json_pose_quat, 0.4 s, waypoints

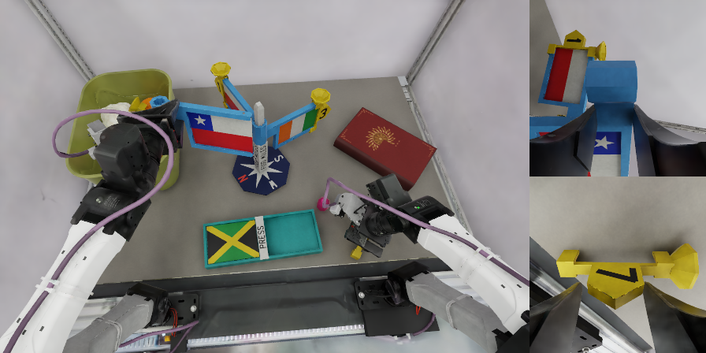R 144 -262 56, 16 18 -97, 84 -54 4, 69. L 369 199 349, 98 -1 -21, 21 -3 98, 38. Camera -33 32 816, 45 -3 -89, -7 -100 -1
{"right": {"position": [0.144, -0.262, 0.056], "rotation": [0.042, -0.869, -0.479, -0.116], "gripper": 0.069}, "left": {"position": [0.369, 0.199, 0.349], "rotation": [0.443, 0.560, 0.540, 0.447], "gripper": 0.038}}

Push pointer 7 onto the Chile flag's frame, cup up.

{"right": {"position": [0.148, -0.259, 0.052], "rotation": [0.036, -0.871, -0.473, -0.127], "gripper": 0.070}, "left": {"position": [0.369, 0.199, 0.348], "rotation": [0.444, 0.557, 0.541, 0.447], "gripper": 0.000}}
